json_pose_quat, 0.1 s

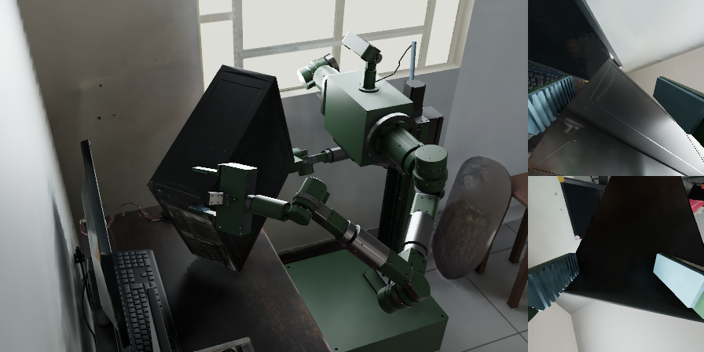R 331 -88 168, 76 54 35, -55 83 -10, 86. L 648 337 421, 60 -79 -14, -24 -34 91, 86. Camera 871 1411 1201, -28 -78 -56, -94 34 0
{"right": {"position": [0.331, -0.088, 0.168], "rotation": [0.794, -0.202, 0.534, 0.209], "gripper": 0.086}, "left": {"position": [0.648, 0.337, 0.421], "rotation": [0.568, 0.749, 0.093, 0.329], "gripper": 0.086}}

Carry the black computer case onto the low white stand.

{"right": {"position": [0.328, -0.088, 0.171], "rotation": [0.797, -0.207, 0.528, 0.207]}, "left": {"position": [0.646, 0.333, 0.425], "rotation": [0.573, 0.746, 0.094, 0.326]}}
